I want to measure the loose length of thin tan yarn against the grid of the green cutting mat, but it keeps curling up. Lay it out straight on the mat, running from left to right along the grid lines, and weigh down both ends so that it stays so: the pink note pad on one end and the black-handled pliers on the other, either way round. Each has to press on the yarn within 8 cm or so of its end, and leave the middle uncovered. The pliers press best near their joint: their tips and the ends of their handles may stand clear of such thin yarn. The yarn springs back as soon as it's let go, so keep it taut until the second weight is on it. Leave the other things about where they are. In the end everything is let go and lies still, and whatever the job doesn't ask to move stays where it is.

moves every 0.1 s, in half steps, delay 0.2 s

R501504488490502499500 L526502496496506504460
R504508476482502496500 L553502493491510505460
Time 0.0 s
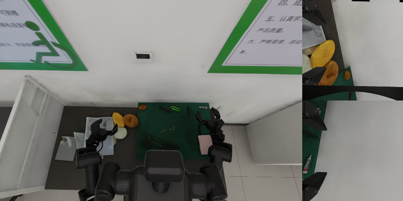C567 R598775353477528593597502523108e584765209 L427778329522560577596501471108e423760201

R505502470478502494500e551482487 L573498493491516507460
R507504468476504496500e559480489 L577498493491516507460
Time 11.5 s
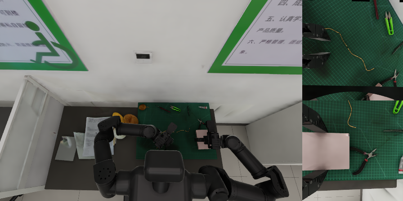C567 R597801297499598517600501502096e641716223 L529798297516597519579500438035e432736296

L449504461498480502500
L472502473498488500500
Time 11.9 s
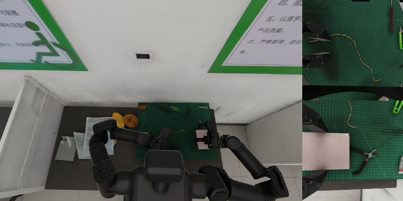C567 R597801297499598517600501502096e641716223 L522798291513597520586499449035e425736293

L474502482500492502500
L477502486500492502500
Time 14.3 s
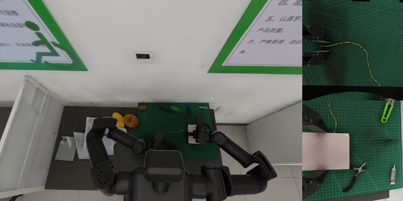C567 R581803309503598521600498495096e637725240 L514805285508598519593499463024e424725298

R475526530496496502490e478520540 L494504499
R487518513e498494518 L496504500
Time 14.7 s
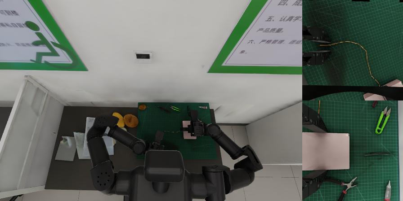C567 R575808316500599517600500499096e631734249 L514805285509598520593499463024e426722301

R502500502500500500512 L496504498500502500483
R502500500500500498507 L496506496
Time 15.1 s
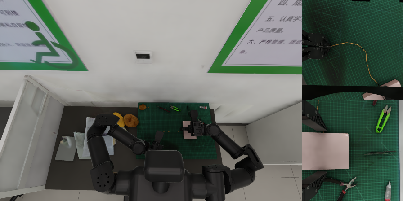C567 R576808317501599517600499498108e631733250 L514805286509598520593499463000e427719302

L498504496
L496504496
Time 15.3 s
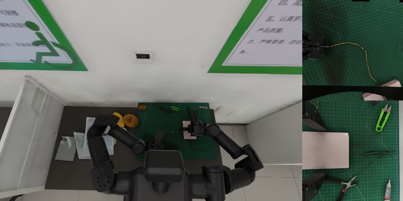C567 R575808316501599517600500498108e631733250 L514805286509598520593499463000e427719302

R498486500 L491500505500508500500
R500472500 L487496515502516498500
R508460505504488502500 L477496532504522496500
R519458510508478505500e532440497 L476496544507528495500
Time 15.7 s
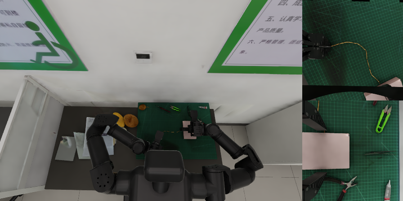C567 R575807316501599516600499499108e631733250 L513805286511597520591498459000e425717301

R535456511512470505500e539424490 L473496556511530495500
R549456513512466503500 L473496556511530495500
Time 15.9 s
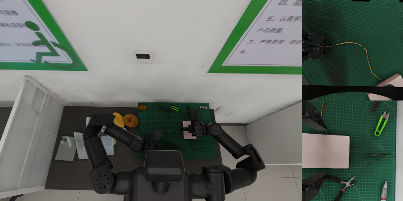C567 R575802316496598518600503507108e634727249 L511805290516597519585497448000e420712301

R555466511512464503460 L473498554509530495500
R557476513512464503460 L473498554509530495500
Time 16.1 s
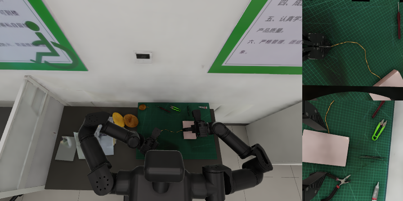C567 R578799317492597521599504516108e637722248 L509805293519596520580496440000e417708300

R556490507512464501460 L473498556508528497500
R550498505512464503460 L473496554508528497500
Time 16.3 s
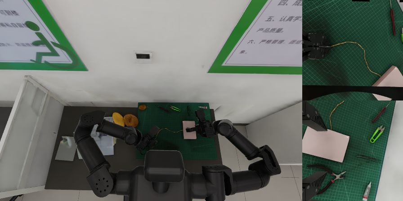C567 R582796319486596524595506530099e640713246 L507804298524595520572496431000e413703298

R552504499510464503460 L476496548509530495500
R564508498508464501465 L476498540509530495500e470490479
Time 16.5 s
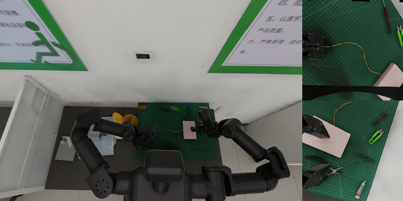C567 R587795321481594527590506542069e642702243 L505804302528594519564497423000e410700297

R567512496508464501476 L477498532506524497500e474498480
R568512502508464501489 L481498530504520496500
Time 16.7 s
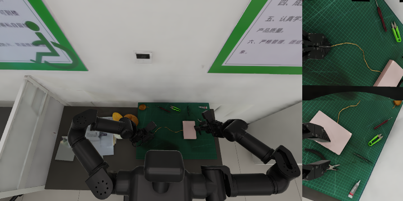C567 R591794322475592529583506555046e643689242 L502804306533593518555497416000e408697295

R546508500504480500500 L490498519504510496500
R540504504504486500500 L482498518504504498500
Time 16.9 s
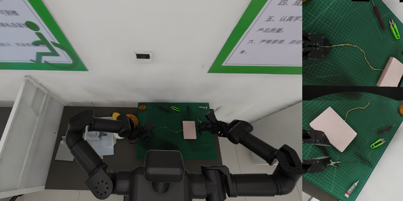C567 R598795322468591528572504569030e642681242 L500804309536592516545498411000e405697293

R536502505506478503500 L479500512502506498500
R546504506508480501500 L477500514502506500500
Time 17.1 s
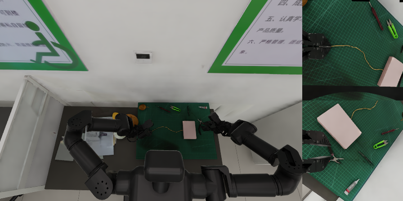C567 R600796322465590527568504573029e642680242 L499804311537591517544499410000e404697292

R530506503504490500500 L485500511
R526506500502492500500 L487498509502504500500
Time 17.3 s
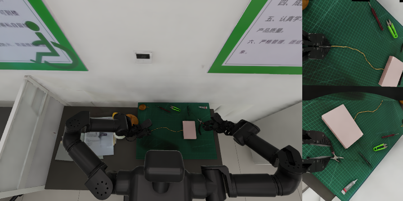C567 R603796323463589527563503578029e642679242 L497804312538591517542499409000e402697291

R522502504504488502500 L487500507
R522504502502490502500 L485500507500504500500
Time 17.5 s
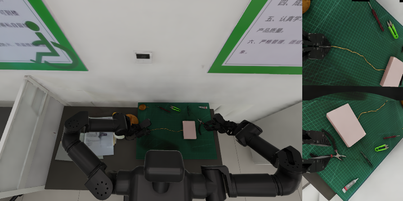C567 R606796323461588526559502581029e642680241 L496804313539591516540499408000e401696290

R520504502502492500500 L487500507
R518502504504492500500 L487500509502502500500
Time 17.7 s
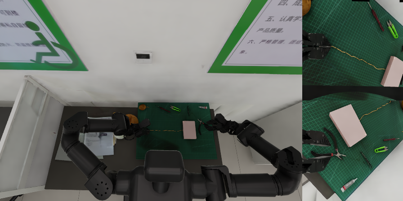C567 R608796323460588526556502583029e642680241 L495804313539591516539499408000e401696289

R518502504502492500500 L488500505502504500500
R518504504502492502500 L488500505
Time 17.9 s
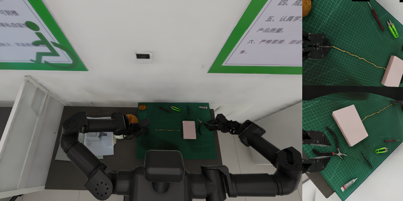C567 R609796324458587525553500585029e642681241 L494804314539591515538499407000e400696288

R512502505 L491500505
R508502503 L494500503
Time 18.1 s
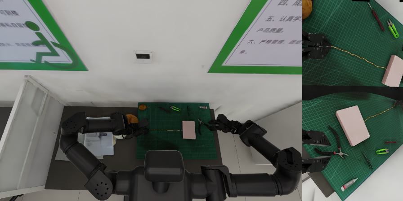C567 R610796324457587524551501586029e642682241 L493804314540591515537500407000e399696288

L496500504e495506493
L498500502
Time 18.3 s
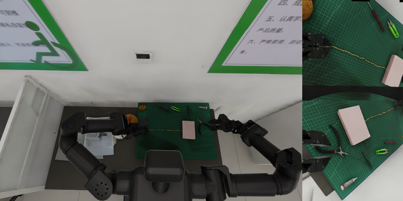C567 R611797324456587525550500587029e643683241 L492804314540591515536499407000e399696288

hold
hold
